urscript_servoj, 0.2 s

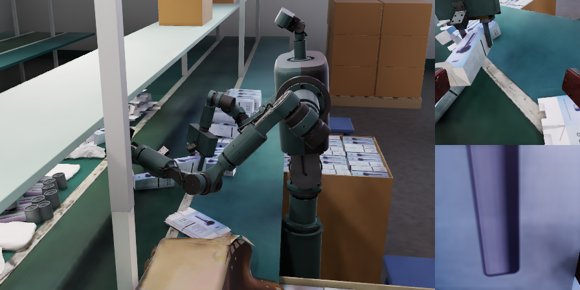R joints 148 -97 26 92 36 -110 -148, 391 -114 102, 23 5 -97, 66 -74 12, 59. L joints -138 -88 118 -66 -85 100 98, 434 124 192, -44 -78 -45, -75 59 -29, 85. Camera 49 1706 857, 13 -93 -34, -99 -14 0
servoj([2.5894, -1.6914, 0.4593, 1.6061, 0.6235, -1.9230, -2.5775]) # right
rq_move(81) # right
servoj([-2.4170, -1.5398, 2.0540, -1.1561, -1.4887, 1.7427, 1.7101]) # left
rq_move(1) # left

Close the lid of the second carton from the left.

servoj([2.7008, -1.7227, 0.5117, 1.3364, 0.6741, -1.8814, -2.6030]) # right
rq_move(92) # right
servoj([-2.4196, -1.5373, 2.0488, -1.1582, -1.4886, 1.7422, 1.7144]) # left
rq_move(2) # left
